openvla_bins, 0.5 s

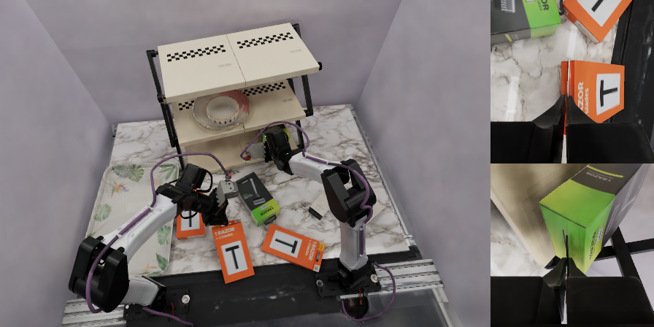R 141 -80 1094, -8 -30 95, -12 -94 -31, 0. L -63 186 892, 76 35 54, 27 59 -76, 2. Camera 962, -2 -55 -83

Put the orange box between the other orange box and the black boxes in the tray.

127 127 128 129 127 128 0 137 132 81 146 122 132 0
